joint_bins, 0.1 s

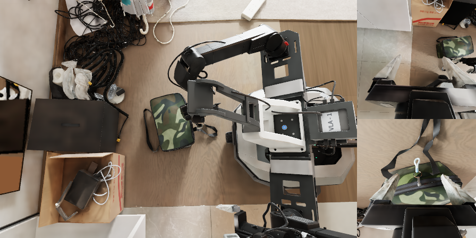R joints 36 133 -56 -30 -17 -158, 225 -88 159, 0 14 -99, -4 99 14, 101. L joints 5 22 -9 -6 -3 -3, 190 330 517, 67 -1 -74, 5 -100 5, 101. Camera 328 113 1193, 0 -18 -98, -100 -1 0

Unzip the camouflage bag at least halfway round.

128 128 128 128 128 128 255 131 147 120 119 122 128 255
